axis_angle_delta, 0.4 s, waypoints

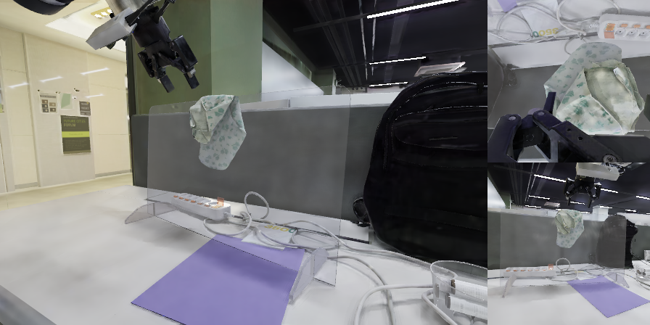R 541 56 404, 60 -12 -79, 20 98 0, 88. Camera 86 -335 303, 89 45 -12, 45 -89 1

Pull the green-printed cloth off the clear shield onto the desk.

position: 2.0 -0.1 0.3; rotation: -0.60 -0.68 -0.42 0.6
